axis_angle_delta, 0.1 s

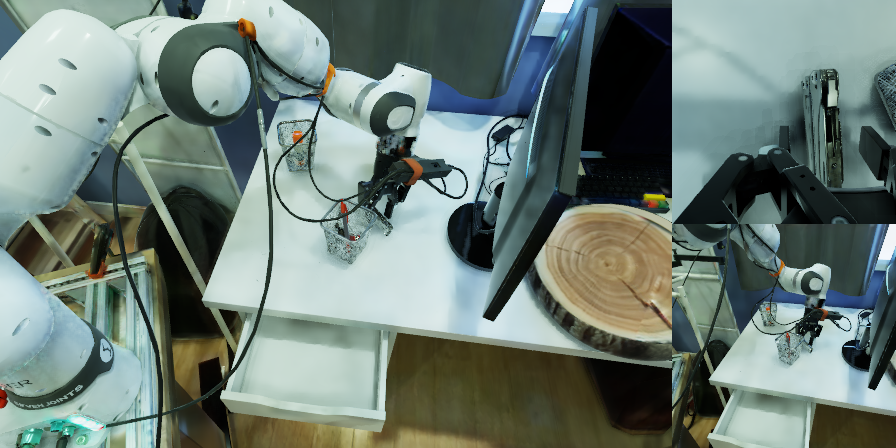R 600 228 27, -25 -25 -93, -95 -12 29, 55. Camera 303 -320 764, 20 59 -78, 95 -33 0

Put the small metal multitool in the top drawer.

position: -0.1 -0.1 0.3; rotation: -0.25 -0.51 -0.82 0.4; gripper: 5.5
